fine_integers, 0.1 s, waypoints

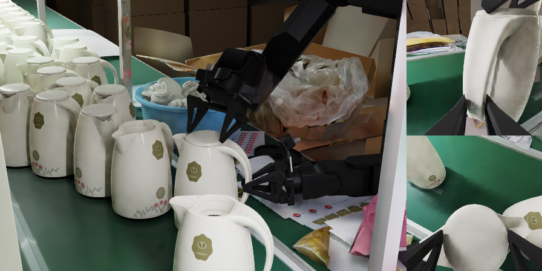R 494 4 224, 59 27 -76, 44 -90 2, 83. L 436 79 120, 90 -42 -9, -42 -91 0, 21. Camera 1036 1059 664, -42 -83 -35, -89 45 0
49423,352,22388,-27526,-6412,-10220,8254,43597,7905,11974,20768,-4595,18956,2121

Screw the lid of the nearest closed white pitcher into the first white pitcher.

49375,339,22422,-27644,-6090,-10262,4281,43483,7659,12022,20631,-4527,18940,0
